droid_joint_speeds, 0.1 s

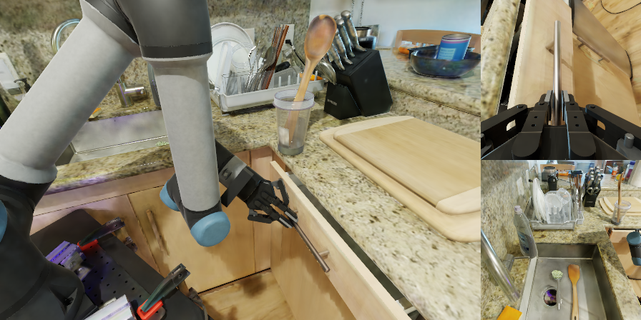R joints -204 -40 132 -221 -136 102, 440 -241 77, 11 -84 -53, -55 39 -74, 12. Camera 64 -405 509, 66 52 -54, 59 -81 -6

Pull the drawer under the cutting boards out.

[0.03, -0.07, 0.14, 0.04, 0.00, 0.05, 1.00]
